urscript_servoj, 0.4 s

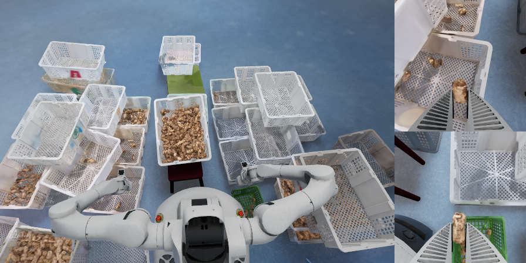R joints 60 -71 -156 -124 119 -18 -37, 370 -279 301, 21 5 -98, 14 -99 -2, 25. L joints -78 88 175 -110 -104 19 32, 385 485 289, 32 16 -93, 14 -98 -12, 26. Camera -90 25 1659, 54 -2 -84, -5 -100 0
servoj([1.0521, -1.2345, -2.7214, -2.1663, 2.0811, -0.3163, -0.6493]) # right
rq_move(202) # right
servoj([-1.3629, 1.5417, 3.0589, -1.9146, -1.8218, 0.3347, 0.5605]) # left
rq_move(199) # left

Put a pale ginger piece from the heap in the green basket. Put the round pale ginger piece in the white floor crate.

servoj([0.9257, -1.2382, -2.7656, -2.0831, 1.9582, -0.2426, -0.5513]) # right
rq_move(255) # right
servoj([-1.0329, 1.4508, 2.9582, -1.8290, -1.7941, 0.0772, 0.4946]) # left
rq_move(255) # left
